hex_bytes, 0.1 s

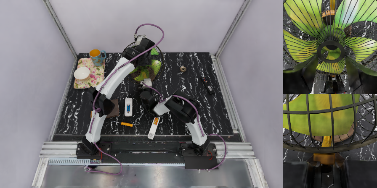R 5 876 580, -7 10 99, 100 -2 7, 22. L -10 693 634, 1 65 76, 100 -5 3, 56. Camera 951, -2 86 51, 100 2 0

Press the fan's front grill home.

800800800800800800FFF81F7FC77E80080080072D
